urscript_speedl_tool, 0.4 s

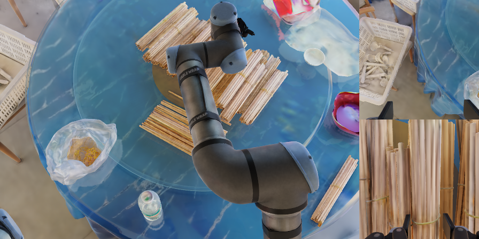R 154 1134 734, 10 99 8, 80 -4 -60, 45. L -625 818 437, 7 87 49, 98 3 -18, 88. Camera 1223, 0 91 42, 100 0 0

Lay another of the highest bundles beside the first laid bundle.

speedl(in_tool([-0.001, 0.000, 0.001, 0.00, -0.01, 0.00]), a=5) # right
rq_move(254) # right
speedl(in_tool([0.000, 0.000, 0.000, 0.00, 0.00, 0.00]), a=5) # left
rq_move(0) # left
